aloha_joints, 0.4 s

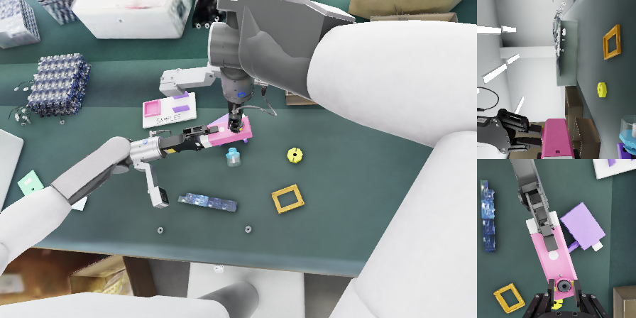R joints 110 29 -125 -90 64 44 41, 445 -77 170, 4 17 -99, 99 -13 2, 24. L joints -33 35 63 -68 65 -42 35, 430 -14 129, 22 -98 1, 1 -1 -100, 40. Camera 152 -204 737, 33 19 -92, 6 -98 -18
[-0.575, 0.611, 1.094, -1.184, 1.134, -0.735, 0.614, 0.57, 1.928, 0.500, -2.178, -1.568, 1.126, 0.775, 0.711, 0.34]

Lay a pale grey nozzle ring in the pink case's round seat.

[-0.575, 0.611, 1.094, -1.184, 1.134, -0.735, 0.614, 0.40, 1.978, 0.536, -2.218, -1.582, 1.049, 0.692, 0.809, 0.34]
